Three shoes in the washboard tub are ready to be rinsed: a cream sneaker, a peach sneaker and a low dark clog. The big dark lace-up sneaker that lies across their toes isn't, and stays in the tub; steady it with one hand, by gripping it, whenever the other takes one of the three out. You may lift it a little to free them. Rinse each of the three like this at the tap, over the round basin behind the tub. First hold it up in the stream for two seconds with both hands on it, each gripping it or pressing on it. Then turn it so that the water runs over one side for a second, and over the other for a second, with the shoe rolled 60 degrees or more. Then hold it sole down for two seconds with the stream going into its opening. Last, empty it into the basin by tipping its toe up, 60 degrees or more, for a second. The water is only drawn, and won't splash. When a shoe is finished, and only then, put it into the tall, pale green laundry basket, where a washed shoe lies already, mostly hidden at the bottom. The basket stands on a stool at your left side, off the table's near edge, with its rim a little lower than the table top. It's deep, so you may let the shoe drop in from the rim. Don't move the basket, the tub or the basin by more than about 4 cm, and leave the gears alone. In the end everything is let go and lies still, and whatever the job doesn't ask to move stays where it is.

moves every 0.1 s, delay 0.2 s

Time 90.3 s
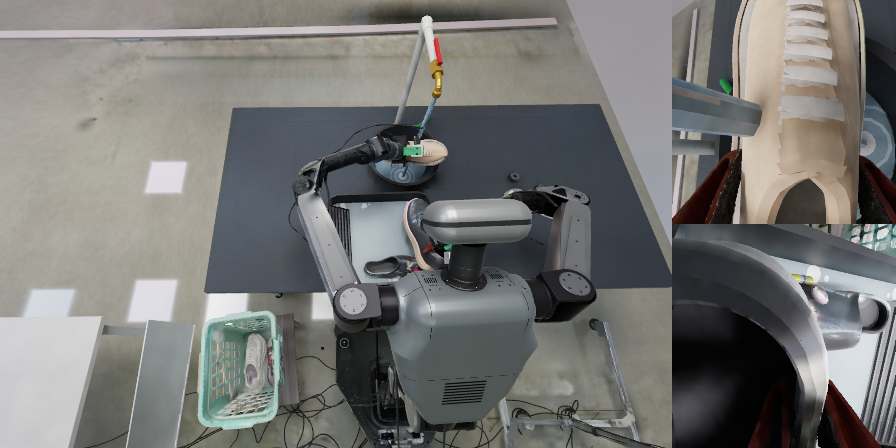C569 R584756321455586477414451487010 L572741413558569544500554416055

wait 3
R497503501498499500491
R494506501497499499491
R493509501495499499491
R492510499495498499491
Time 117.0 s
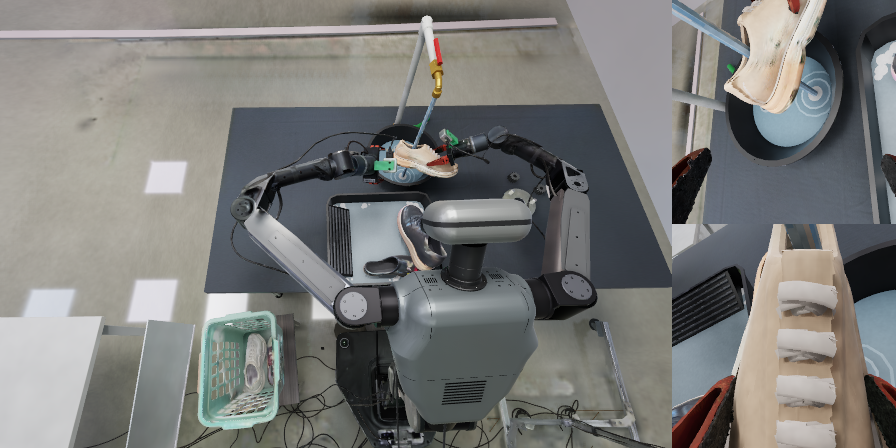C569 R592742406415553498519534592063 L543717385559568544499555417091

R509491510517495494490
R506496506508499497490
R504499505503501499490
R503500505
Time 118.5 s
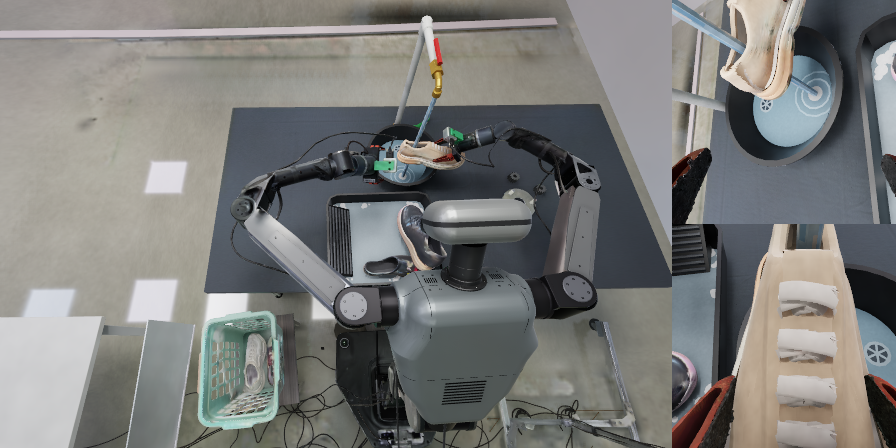C569 R596738410422562507510502599063 L543717385559568544499555417091

hold
hold
hold
hold
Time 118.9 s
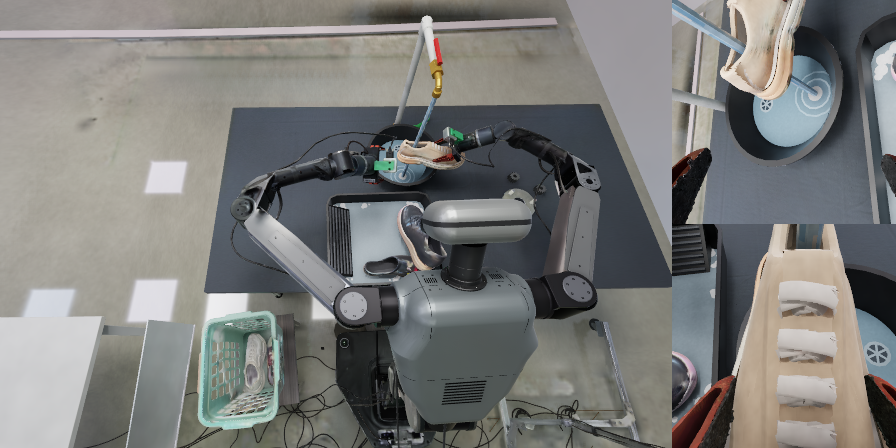C569 R596738410422562507510502599063 L543717385559568544499555417091

hold
hold
hold
hold
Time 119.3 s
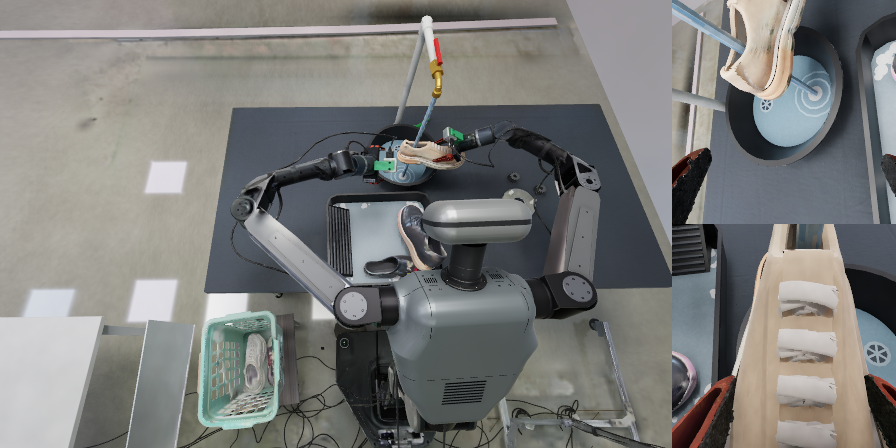C569 R596738410422562507510502599063 L543717385559568544499555417091

hold
hold
hold
hold
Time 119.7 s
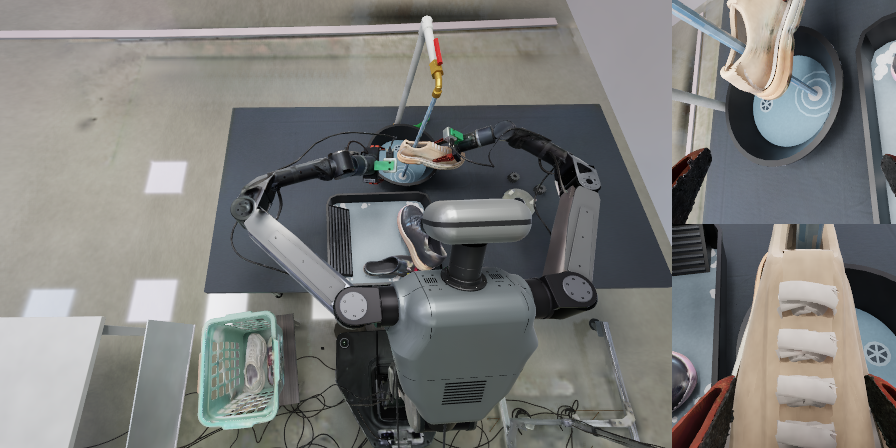C569 R596738410422562507510502599063 L543717385559568544499555417091

hold
hold
hold
hold
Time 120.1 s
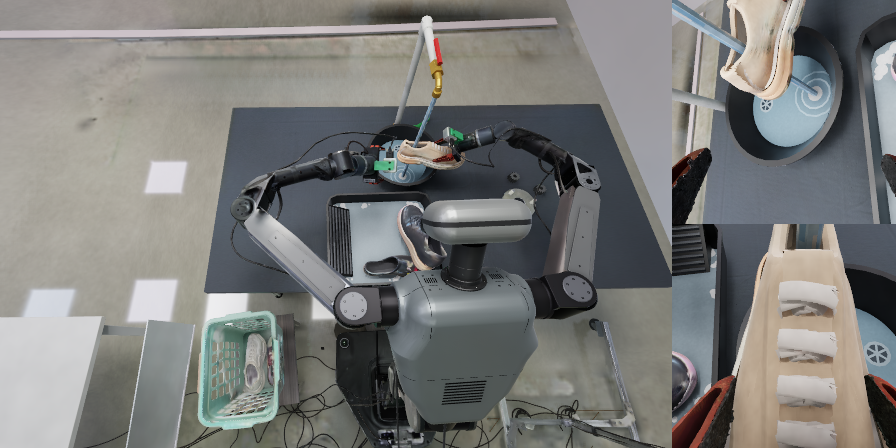C569 R596738410422562507510502599063 L543717385559568544499555417091

hold
hold
R500501500501499499490
R498503501506495497490
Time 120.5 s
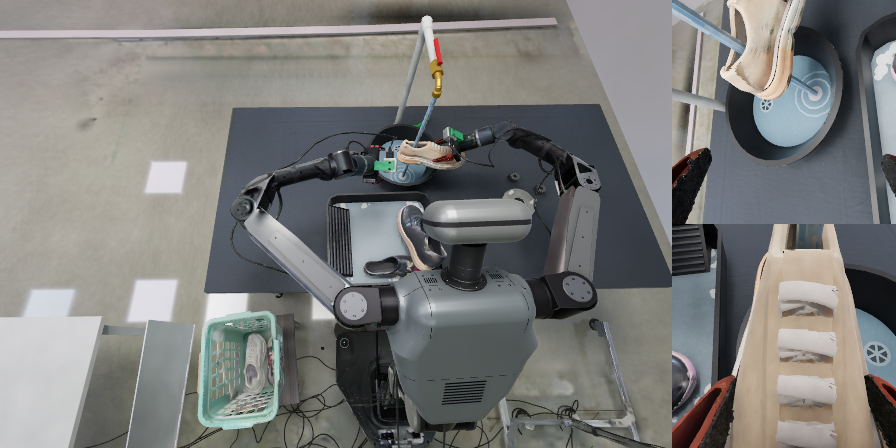C569 R596738410422562507510502599063 L543717385559568544499555417091

R496506503512490493490
R492508505517487489490
R488508508521483485490
R487508512525479483490
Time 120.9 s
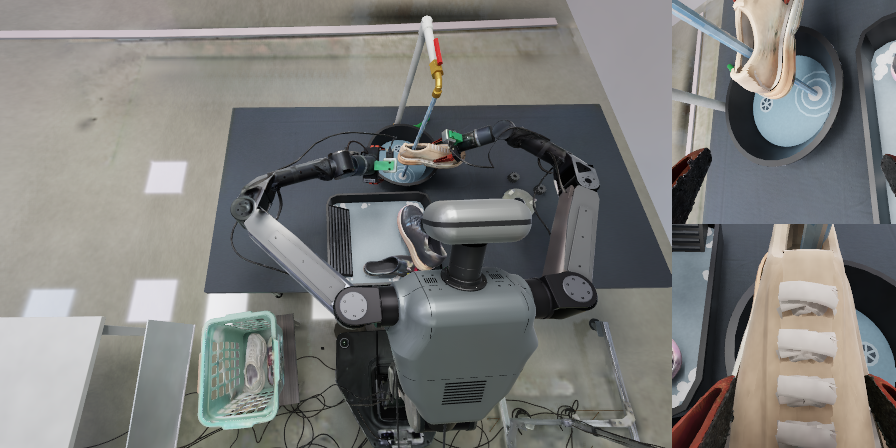C569 R597740412426567509502489599063 L543717385559568544499555417091

R485505515527476481490
R484503519529476479490
R485498523531475478490
R484493525531474477490
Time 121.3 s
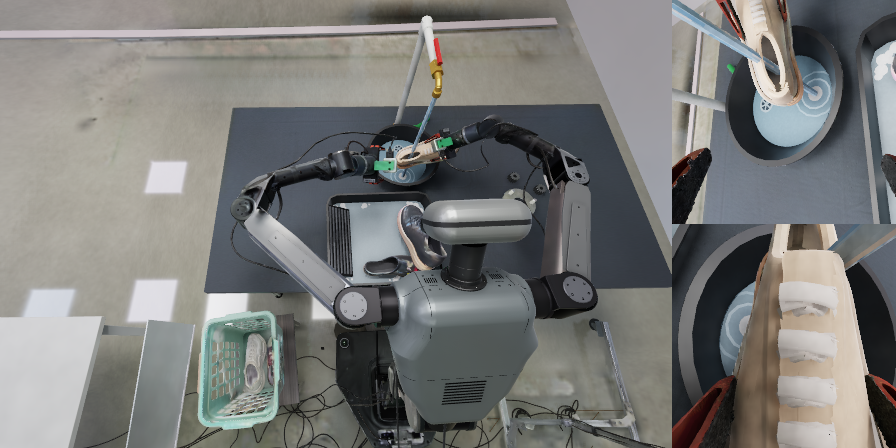C569 R594744417441579516466458584063 L543717385559568544499555417091

R483488527530475476490
R481483528529476477490
R480479527528478478490
R482477525525481479490
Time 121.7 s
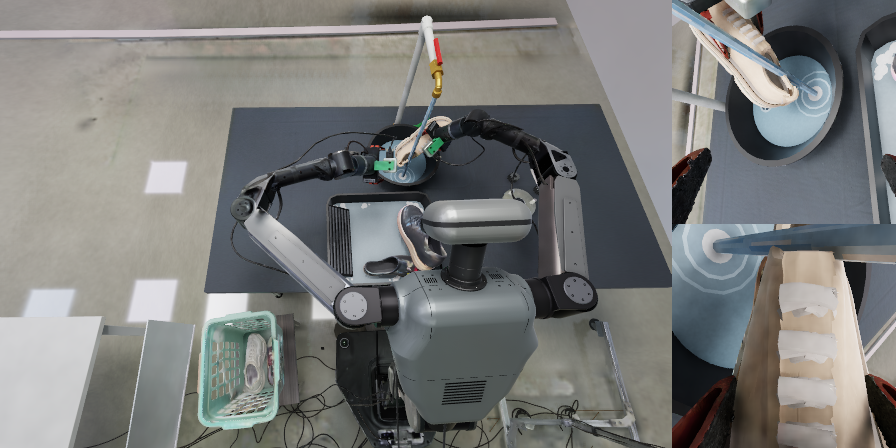C569 R589741428459585534426448542063 L543717385559568544499555417091

R483477522522483481490
R484478518519487484490
R489482514515491488490
R493488509509494492490
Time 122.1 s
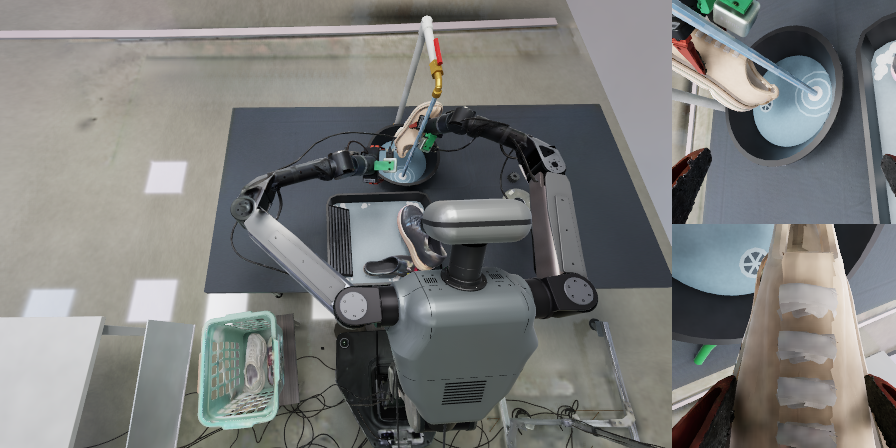C569 R583734437470580552407463504063 L543717385559568544499555417091

R497493505505498496490
R499495503503500498490
R501496503
R501497504
